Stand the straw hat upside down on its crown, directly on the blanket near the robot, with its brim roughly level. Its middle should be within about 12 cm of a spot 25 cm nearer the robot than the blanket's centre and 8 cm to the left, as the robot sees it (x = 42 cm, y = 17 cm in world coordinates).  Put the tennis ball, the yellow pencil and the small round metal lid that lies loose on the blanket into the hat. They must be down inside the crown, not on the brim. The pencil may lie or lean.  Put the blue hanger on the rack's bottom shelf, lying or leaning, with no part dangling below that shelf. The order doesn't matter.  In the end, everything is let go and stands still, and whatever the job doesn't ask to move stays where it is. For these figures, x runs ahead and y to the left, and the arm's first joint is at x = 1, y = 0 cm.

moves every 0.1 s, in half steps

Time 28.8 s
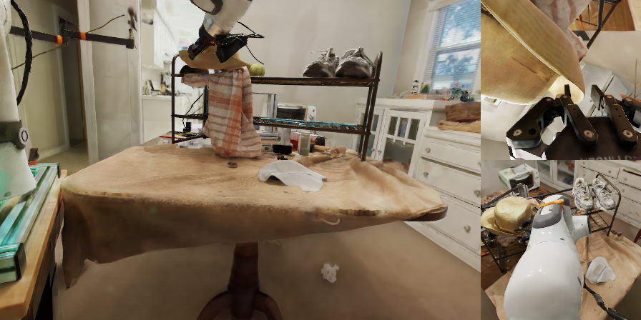C513 R453464514451540577445555437029e402392391

R500508504500502500466
R500506500500502500475
R502504495500500500485
R502500495500500500491
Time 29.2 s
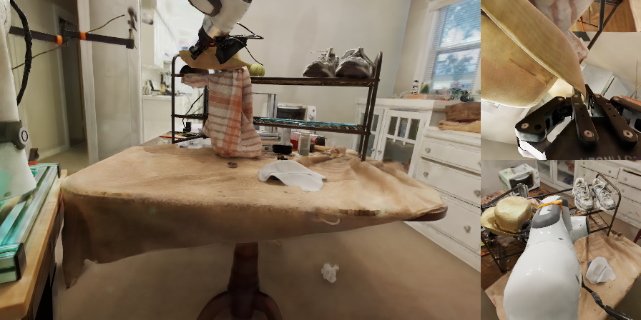C513 R453465515452540578445555437008e402392391

R502500495500500500492
R500500496500500500492
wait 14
R497484497
R499468493
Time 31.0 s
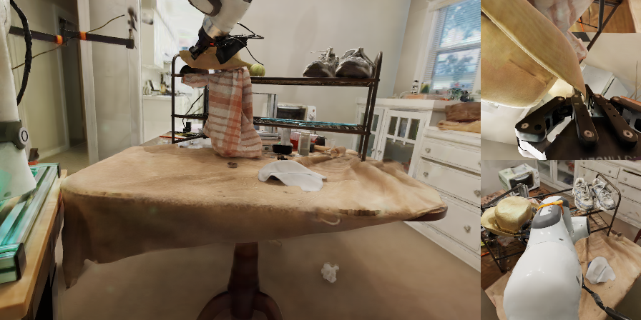C513 R454465514452541578445555437008e401392391

R497440488
R492416483
R489400480
R488394479
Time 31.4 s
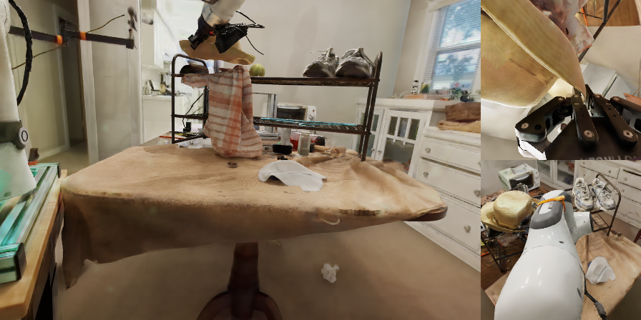C513 R453455512453539579444556439008e398390388

R492424483
R496456489
R500484496494496499492
R502498501494496499492
